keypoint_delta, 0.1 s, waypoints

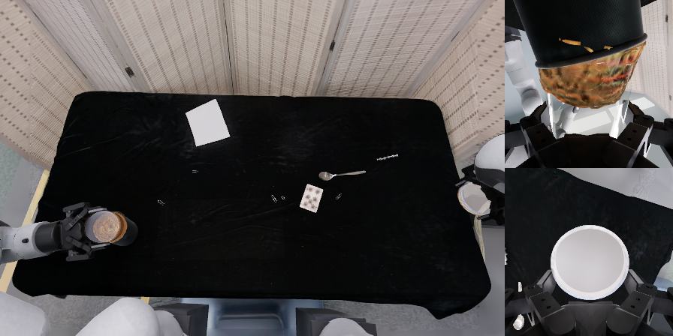R 540 656 204, 0 100 -1, 28 0 -96, 82. L -391 697 148, 98 -10 16, -18 -23 95, 80. Camera 861, -1 91 41, 100 1 0

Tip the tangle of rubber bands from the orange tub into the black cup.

R501500500510500463489501540 L497512509505512469492474543
